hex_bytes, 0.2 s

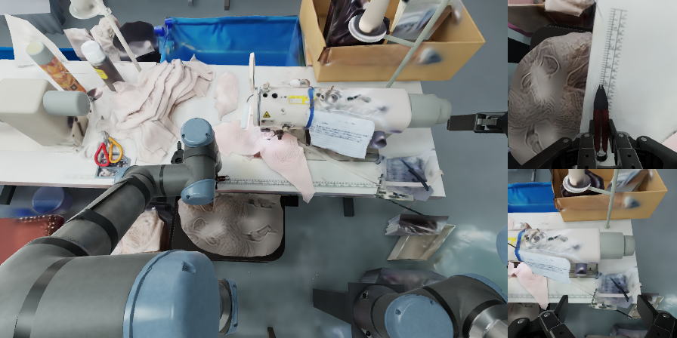R 424 484 285, 2 87 48, 100 0 -3, 88. L -139 879 318, 0 100 0, -12 0 99, 20. Camera 911, -1 93 37, 100 1 0

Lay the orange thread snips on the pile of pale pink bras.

800800800800800800000A828A27C3802800844FEC
